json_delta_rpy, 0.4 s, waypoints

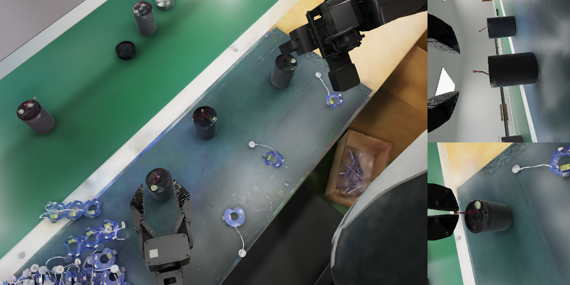R 402 -319 112, 44 -22 -87, 37 93 -5, 3. L 384 154 134, 80 -59 -14, 60 79 12, 59. Camera 175 217 792, 26 -29 -92, -75 -66 0

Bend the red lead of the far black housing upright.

{"right": {"position": {"x": -7.2, "y": 3.8, "z": -0.1}, "rotation": {"roll": -4.4, "pitch": -6.8, "yaw": 5.6}, "grip": 0.00}, "left": {"position": {"x": 0.1, "y": 0.0, "z": -0.2}, "rotation": {"roll": 0.0, "pitch": 0.1, "yaw": 0.2}, "grip": 0.65}}
